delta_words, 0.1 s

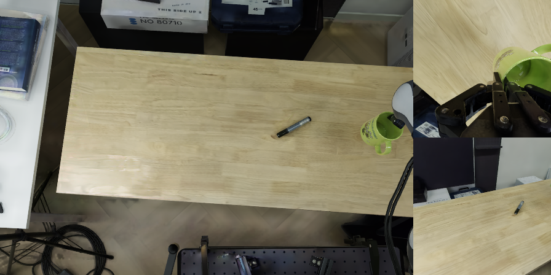R 551 1167 292, -12 99 -5, -61 -11 -79, 6. Camera 1340, 0 98 19, 100 0 0

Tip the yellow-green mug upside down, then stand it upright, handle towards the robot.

R right 12 down 54 near 1 tipaway 3 tipright 7 close 5
